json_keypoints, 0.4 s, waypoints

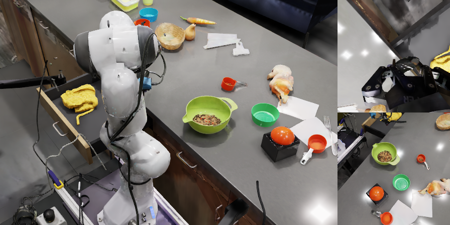R 288 394 81, 13 15 -98, -75 66 0, 57. Camera -421 -673 1138, 47 56 -68, 77 -64 0
{"arm": {"points": [272.2, 375.8, 198.3, 317.0, 368.3, 80.7, 259.0, 419.4, 80.7]}}

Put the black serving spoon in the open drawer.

{"arm": {"points": [168.0, 486.2, 145.7, 196.5, 497.3, 28.2, 165.0, 516.3, 28.1]}}
